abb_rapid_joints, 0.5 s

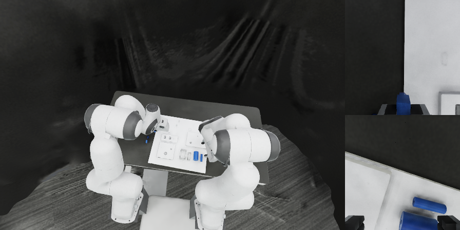R joints -2 5 6 -162 62 152 66, 316 -205 65, -5 42 -90, -97 -24 -6, 76. L joints -4 16 -8 -148 10 164 27, 426 144 59, 0 1 -100, -7 -100 -1, 11. Camera -155 -14 1215, 53 3 -85, 10 -100 2
T_ROB_R: MoveAbsJ [-1.5,4.6,5.8,-162.1,61.7,151.6,65.7], vmax, fine, tool0;
T_ROB_R: g_MoveTo 75.6;
T_ROB_L: MoveAbsJ [-4.1,16.3,-8.1,-148.0,10.3,163.8,27.2], vmax, fine, tool0;
T_ROB_L: g_MoveTo 11.3;

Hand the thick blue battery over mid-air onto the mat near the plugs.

T_ROB_R: MoveAbsJ [2.1,4.4,9.4,-166.0,84.0,153.1,65.8], vmax, fine, tool0;
T_ROB_R: g_MoveTo 75.2;
T_ROB_L: MoveAbsJ [0.1,20.6,-5.9,-148.6,10.8,168.7,33.7], vmax, fine, tool0;
T_ROB_L: g_MoveTo 0.0;
